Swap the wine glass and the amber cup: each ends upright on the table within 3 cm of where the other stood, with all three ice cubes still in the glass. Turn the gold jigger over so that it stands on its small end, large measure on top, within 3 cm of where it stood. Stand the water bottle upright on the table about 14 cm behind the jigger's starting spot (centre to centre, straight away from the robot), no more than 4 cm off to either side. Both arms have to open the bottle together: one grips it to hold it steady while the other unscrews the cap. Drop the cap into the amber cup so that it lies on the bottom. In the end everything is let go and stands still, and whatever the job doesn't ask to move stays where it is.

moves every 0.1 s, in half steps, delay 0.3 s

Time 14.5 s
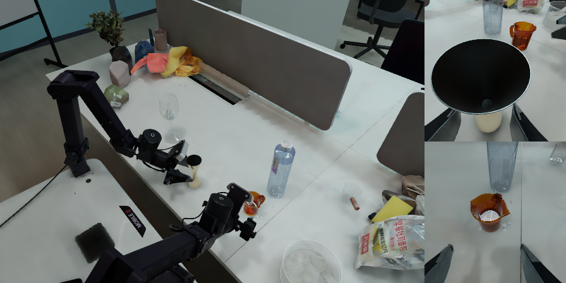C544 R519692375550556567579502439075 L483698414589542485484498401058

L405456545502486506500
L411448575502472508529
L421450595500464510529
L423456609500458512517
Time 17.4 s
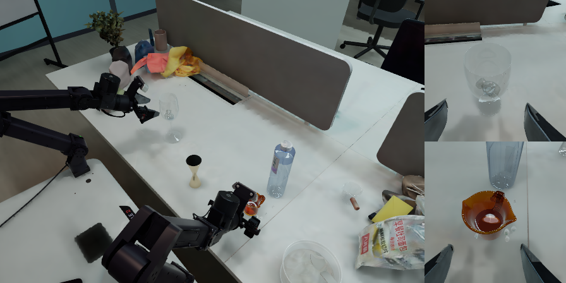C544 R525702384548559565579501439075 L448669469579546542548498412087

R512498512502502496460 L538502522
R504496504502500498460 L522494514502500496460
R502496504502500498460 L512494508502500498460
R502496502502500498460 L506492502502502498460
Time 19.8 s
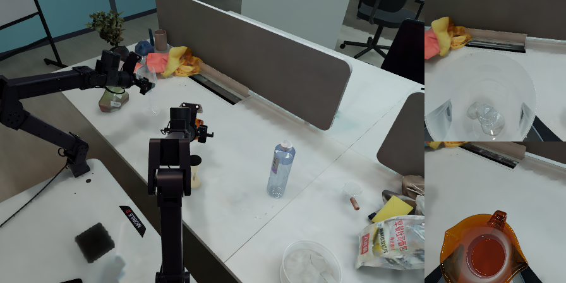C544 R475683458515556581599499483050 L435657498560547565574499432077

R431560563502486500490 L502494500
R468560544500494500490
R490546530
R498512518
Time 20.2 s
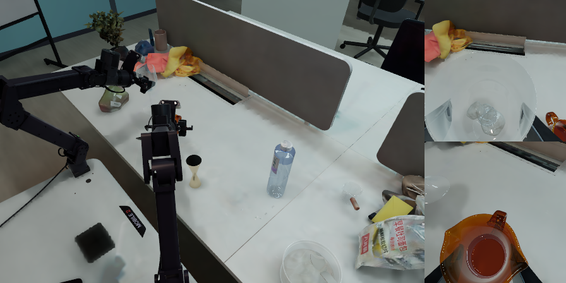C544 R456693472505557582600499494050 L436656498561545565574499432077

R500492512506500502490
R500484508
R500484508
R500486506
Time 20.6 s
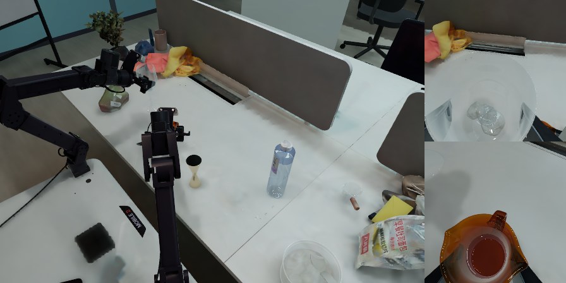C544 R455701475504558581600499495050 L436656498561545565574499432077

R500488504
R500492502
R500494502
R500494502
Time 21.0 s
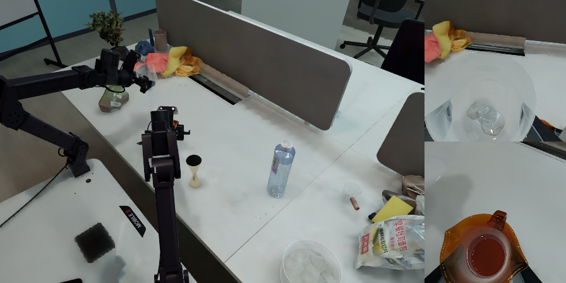C544 R455700475504557582600500495050 L436656498561545565574499432077

R502494502
R500496502
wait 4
R500512500
R500524500
R500528498
R500534496
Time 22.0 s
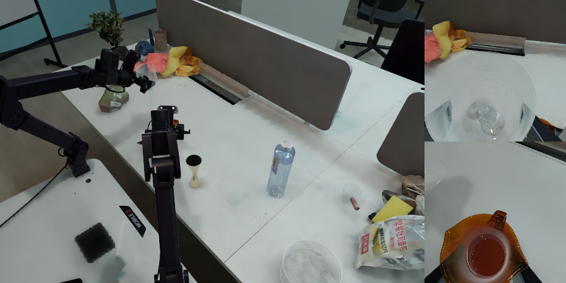C544 R455699476504556583600500495050 L436656498561545565574499432077

R500526496498500498526
R500518498498500500526
R502514498498500500522
R500516496496500498505
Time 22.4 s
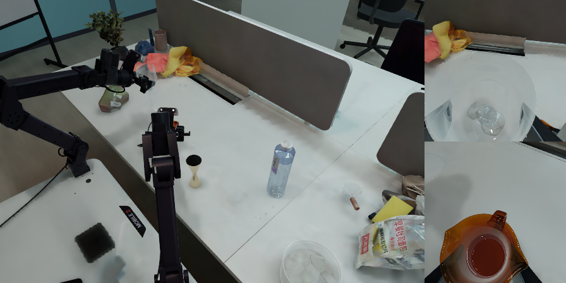C544 R455702476504555583600500495053 L436656498561545565574499432077

R500496476
R500478458
R509444430500502498500
R519418412504506498500
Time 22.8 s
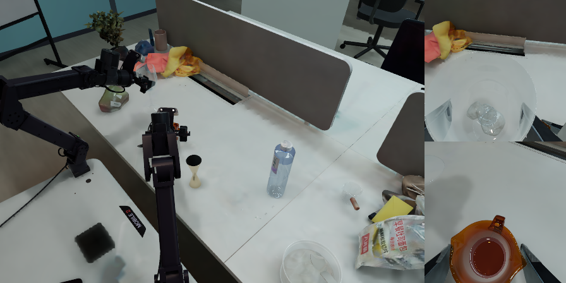C544 R455702475504555583600500495075 L436656498561545565574499432077

R557420401510514496500
R591430397516522492500
R611444395518528490500
R619442399520530490500
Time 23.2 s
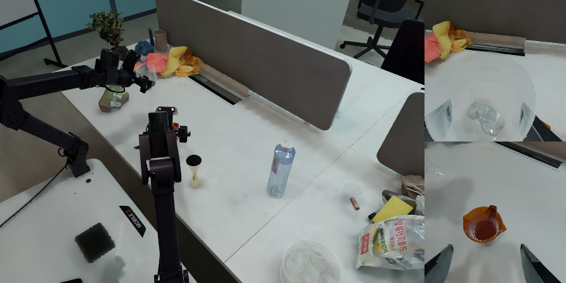C544 R458687460507552585600499493075 L436656498561545565574499432077

R617442397522528490512
R613448395520526490512
R613462391520526490507
R613470389520526490500
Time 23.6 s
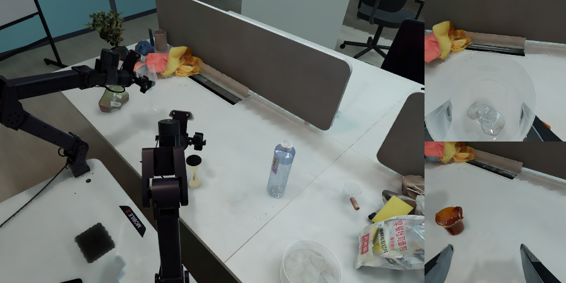C544 R480674441524539589597497475080 L436656498561545565574499432077

R613486385518528490500
R609494383518526490500
R607508383518524490500
R607512383520524490500
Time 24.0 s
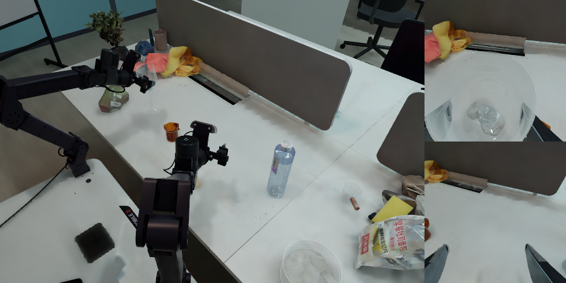C544 R502666419542524587590497457087 L436656498561545565574499432077

R601514399518520490500
R597510415516518492500
R575508445512512494500
R558510465510508496500
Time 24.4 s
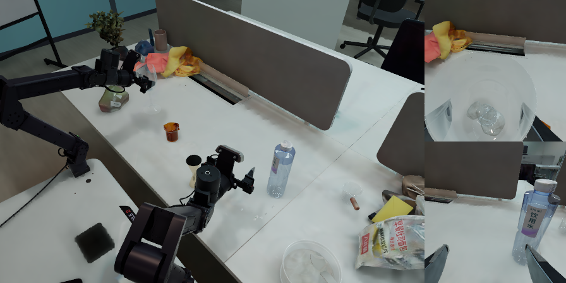C544 R524667397559510580581498441087 L436656498561545565574499432077

R528510486
R506510496
R496512500
R498516498
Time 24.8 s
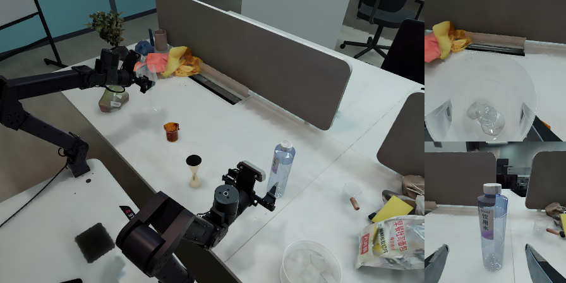C544 R537667389565501576576499435087 L436656498561545565574499432077

R498518500496500504500
R498518500496500504500
R500514500
R500508500
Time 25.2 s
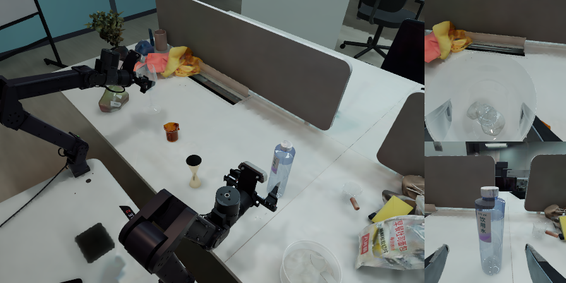C544 R537666389565501576576500435087 L436656498561545565574499432077

R500504500
hold
hold
hold
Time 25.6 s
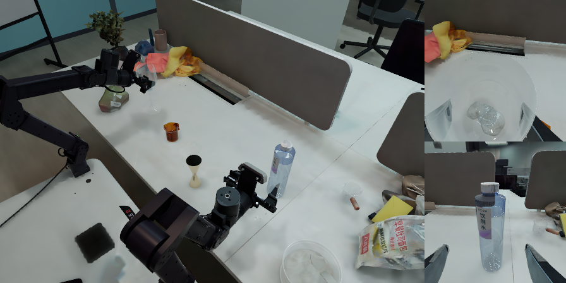C544 R537668389565502576576500435087 L436656498561545565574499432077

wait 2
R514502516
R528502532
R547500555
R559496567
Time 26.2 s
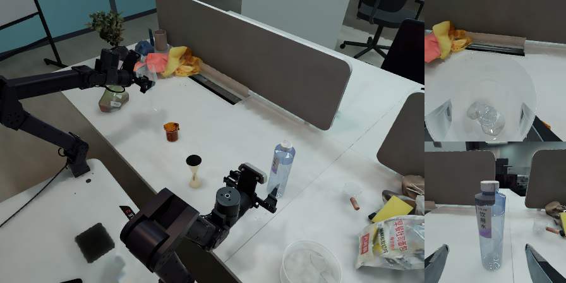C544 R537669390565503576576500435087 L436656498561545565574499432077

R559498567
R553498561
R539496546 L520494488500504500490
R530496534 L542488476500510500490
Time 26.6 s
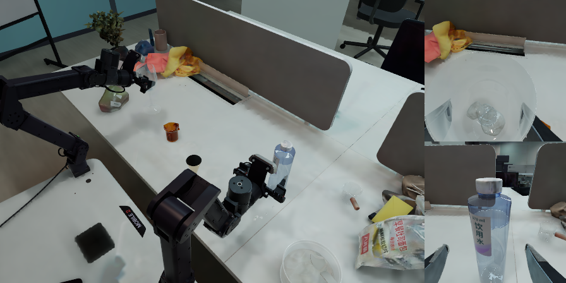C544 R547670402564504576576500436087 L436656498561545565574499432077

R516498518500500500460 L572482457500518500490
R508500508500500500460 L587484447498522502490
R504498502500500500460 L603484431498526502490
R502498502500498500460 L611484419498530502490
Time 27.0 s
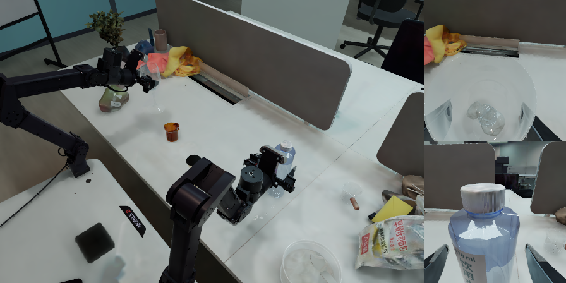C544 R553670409565503576576500435074 L443653493566543561569499427077

R500498502500498500460 L613488409498530504490
R500498502500500500460 L609490405500530504490
R502478500500500500460 L603500399500530504490
R504458498500500500460 L599506395500530502490
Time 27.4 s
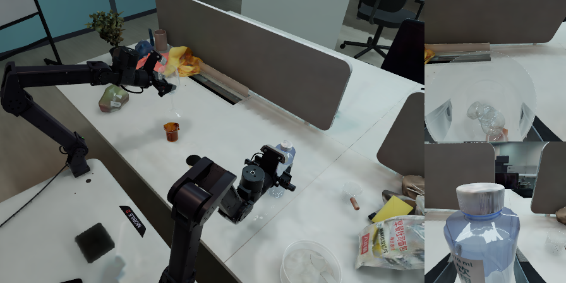C544 R554670409565503576576500435055 L465648478578543545551498414077

R514426488502502498490 L597510391500530502490
R524394482506504494490 L595510387500530500490
R544366466512512488490 L591516385500530500490
R563346453516520484490 L589520383502532500490
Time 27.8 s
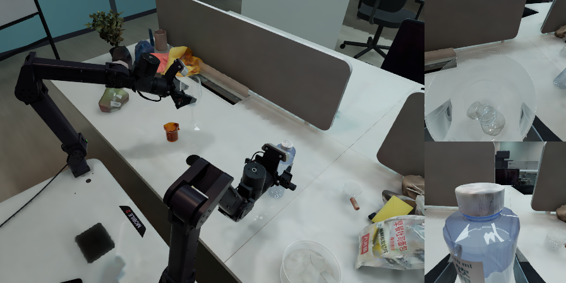C544 R554670408564511576577500436055 L485649456585545527531499405077

R567356447516522484490 L587526381502532500490
R563376449514522484490 L585528379500532498490
R548400461512516486490 L583530377500534498490
R534408470512512486490 L581530377502534500490
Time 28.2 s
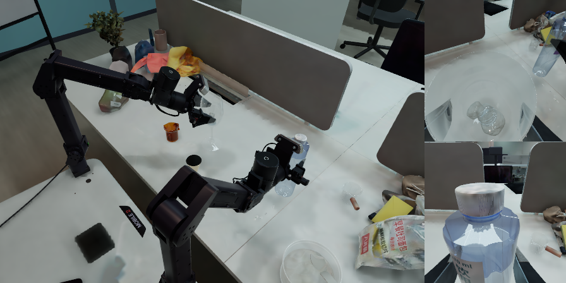C544 R564655401571513570570500429055 L503653434589545509510498401077

R516416486514506484490 L581530375502534500490
R506420494516502480490 L581532375502534500490
R502424498518500480490 L573542385500528500490
R502426500518500480490 L563552397502522500490
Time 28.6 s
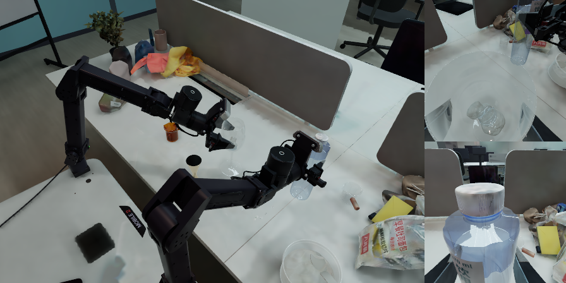C544 R571651394576516562563499423055 L519659410588545489489498401077

R500424500516500480490 L545552426502512500490
R500424498516500480490 L531544450
R502432498516500482490 L516518480
R502448500512500486490 L508500496
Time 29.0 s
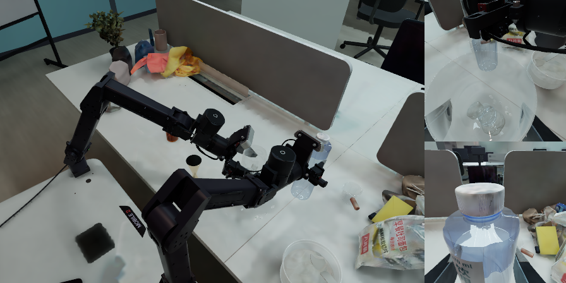C544 R571651395576515563563500423055 L531670390585546476474498404077

R500472502506500492490 L504492502
R500490500 L502494502
hold
hold
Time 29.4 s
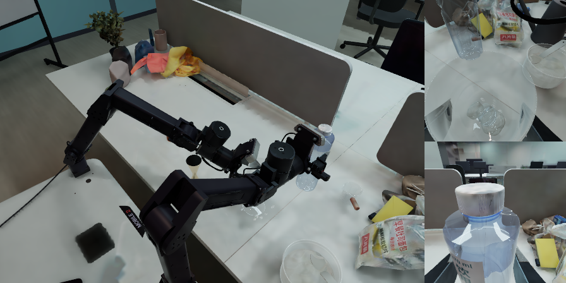C544 R571642395577505564564500423055 L533672388585545475473498404077

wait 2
L498512498
L496522496
L494526496
L494522496
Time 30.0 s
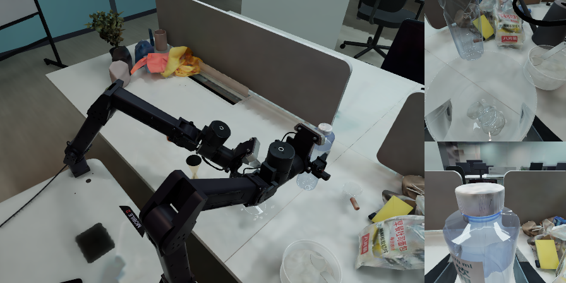C544 R571642395577505564564500423055 L533672388586545476473498404077

L498514498500500500514
L500508498500500500512
L500506498500500500510
L496516500
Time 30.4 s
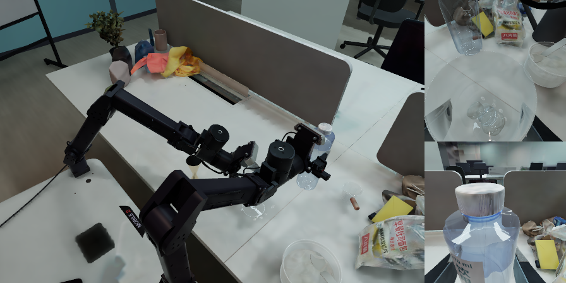C544 R571642395577505564564500423055 L532675387586545476473499404077

L470506506502500508500
L448494511502500508500
L418466529510504504500
L402446543518510502500
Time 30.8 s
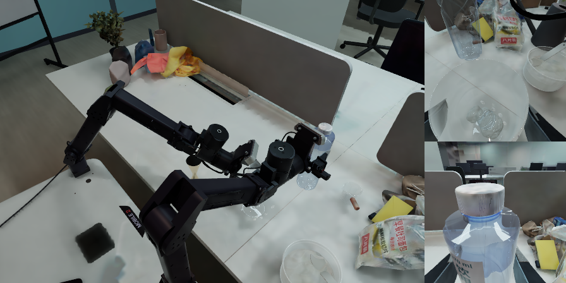C544 R571642395577505564564500423055 L532674387587543475473499404086

L415446575550528501500
L435456601580544501500
R482500516500496498490 L445472615600554503500
R466500532498490496490 L443476611606560505500
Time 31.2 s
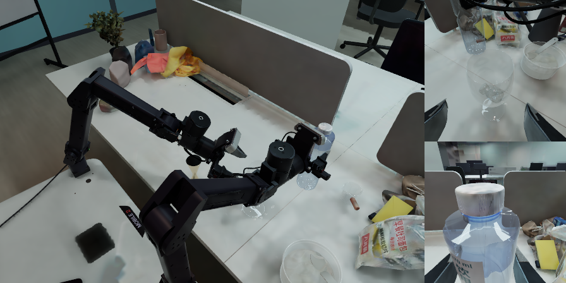C544 R571642395577505564564500423055 L517661395586544475467510406086

R439502557496482494490 L443474599604566503500
R423508575494476494490 L441478597600570501500
R407512589492472494490 L445486591596576501500
R401512595490470492490 L447490583594580501500
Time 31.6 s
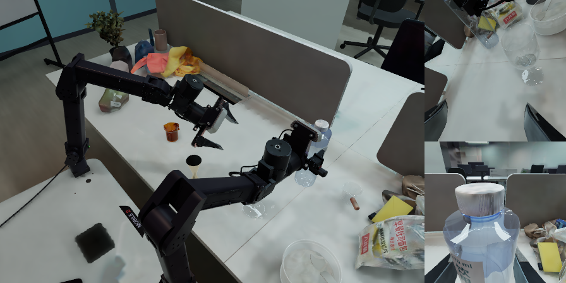C544 R567640400574502567567498426055 L509651419580556479443560444086

R397518599488470488490 L449494575590582501470
R399522601486470486490 L453502571588584503470
R401532597484472476490 L455506568582580505482
R403538595482472466490 L455504564578576505500
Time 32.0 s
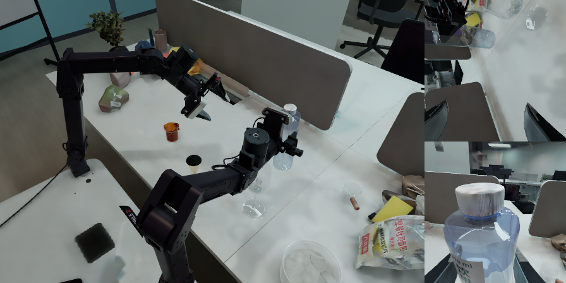C544 R547641418559502581580492441055 L502642439574565481437576515075

R409558591477474454490 L459508548560562505500
R413572587473476444490 L466510534544550506500
R425572573473480442490 L478516512522530508500
R431566563475482444490 L484520498506514510500
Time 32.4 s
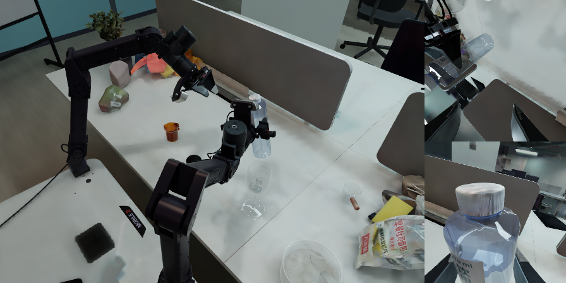C544 R528647436542501591587471460055 L497638453568572485458555573058

R449546545483486454490 L490522492496506510500
R462534536486490464490 L492520492494504508500
R482518518492494478490 L492520492494504508500
R492510508496498488490 L492520492494502508500
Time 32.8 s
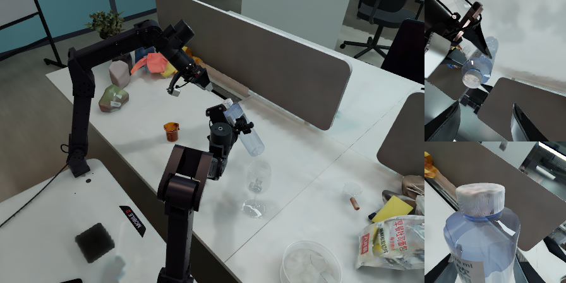C544 R516660447531504595577440478055 L496637456566574486467546583058

R498506502498500494490 L492516494496502508500
R500508500 L496510496
R498510500 L498504498
R498512500
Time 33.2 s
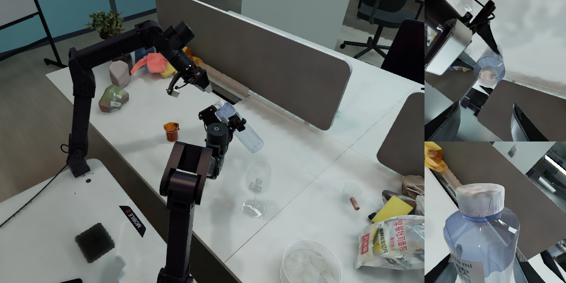C544 R514661450528503596572433481055 L495639455564575484467546582058

R498510500
R498508500
R498506500
R498504500
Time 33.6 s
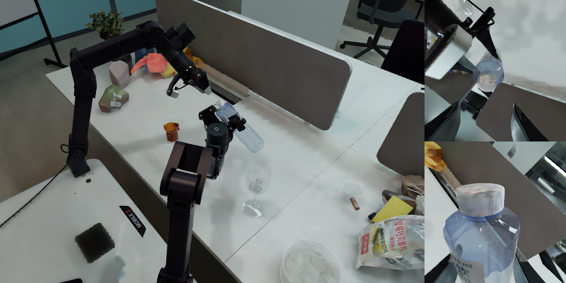C544 R514662450528503596571432481055 L495640455563576483467546582058

R498504500
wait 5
L514516496
L528532492
L544548486
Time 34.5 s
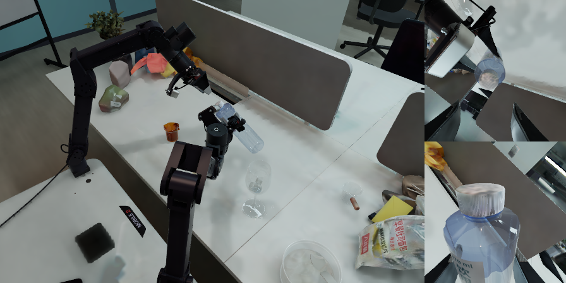C544 R513662450528504596571432482054 L495640455563576483467546582058

L552554487
L546542493
L534530496
L518514500502496498460
